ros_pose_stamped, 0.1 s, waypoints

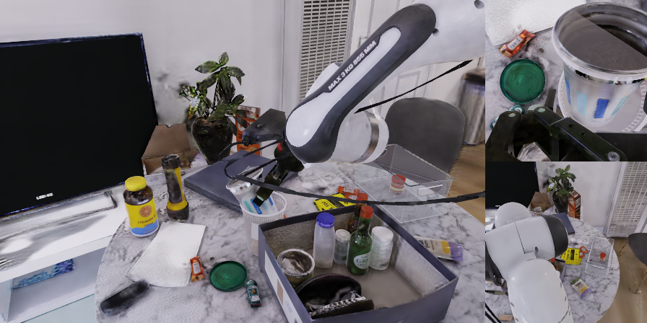R 703 109 176, 47 16 -87, 33 -94 1, 87. Camera 261 595 596, 65 -61 -45, -70 -72 -3
pose: {position: {x: 0.7033, y: 0.1089, z: 0.1758}, orientation: {x: -0.953, y: -0.164, z: -0.251, w: 0.038}}
gripper: {position: 0.0871}

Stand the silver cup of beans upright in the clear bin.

pose: {position: {x: 0.7146, y: 0.1090, z: 0.1706}, orientation: {x: -0.951, y: -0.164, z: -0.258, w: 0.041}}
gripper: {position: 0.0875}
